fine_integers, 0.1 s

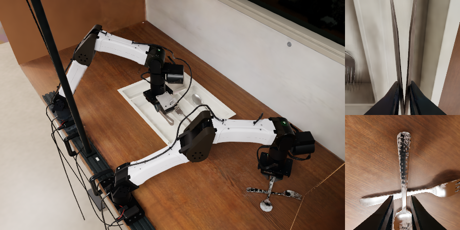R 448 -507 60, 10 -1 -100, 52 -85 6, 20. L 313 -14 93, -1 1 -100, -100 2 1, 13. Camera -195 -834 987, 41 59 -70, 81 -59 -1
44773,-50716,5967,29844,8408,1389,2024,31305,-1450,9290,-21969,22421,271,1275

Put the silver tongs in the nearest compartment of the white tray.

44955,-50769,5554,29781,8381,1339,3242,31294,-1440,8382,-21932,22459,314,826
